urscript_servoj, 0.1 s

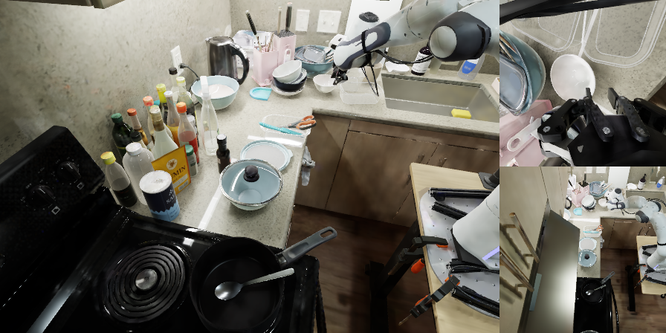R joints -41 45 -15 -86 11 156 -82, 477 -670 106, 19 -41 -89, -37 81 -45, 35. Camera 511 591 686, 21 -69 -69, -96 -29 0
servoj([-0.7163, 0.7892, -0.2655, -1.4946, 0.1966, 2.7158, -1.4299])
rq_move(152)

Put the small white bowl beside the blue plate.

servoj([-0.7445, 0.9088, -0.2488, -1.3714, 0.1999, 2.7192, -1.4243])
rq_move(151)
